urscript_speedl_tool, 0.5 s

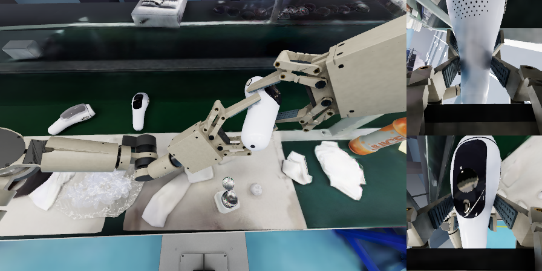R 106 201 167, -59 74 31, 60 66 -45, 64. L 97 187 135, 79 -58 20, -60 -66 46, 52. Base. Head 0 63. Camera 527, 0 89 45, 100 0 0

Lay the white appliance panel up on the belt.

speedl(in_tool([0.003, 0.007, -0.007, -0.22, 0.12, -0.04]), a=5) # right
rq_move(179) # right
speedl(in_tool([0.001, -0.005, 0.003, -0.19, -0.12, -0.08]), a=5) # left
rq_move(95) # left
set_base([0.000, 0.000, 0.000])
set_head([0.00, 0.00])
